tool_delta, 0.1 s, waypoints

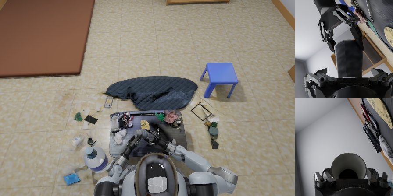R -34 1269 516, -88 -17 45, -36 85 -38, 76. L -73 1250 503, 52 -11 85, -45 81 38, 101. Camera 1667, -1 84 55, 100 1 0

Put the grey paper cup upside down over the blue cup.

R500500500500500500477 L501501507500500500450
